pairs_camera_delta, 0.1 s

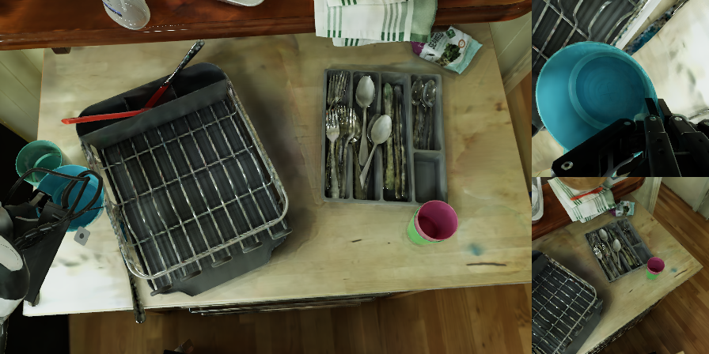R -360 86 845, 13 6 99, -42 91 0, 3. Camera 1022, 0 -30 -95

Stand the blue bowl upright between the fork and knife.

position x=-29 y=+22 z=+9 rotation rx=-0.1 ry=-0.8 rz=+0.1 grip=-3
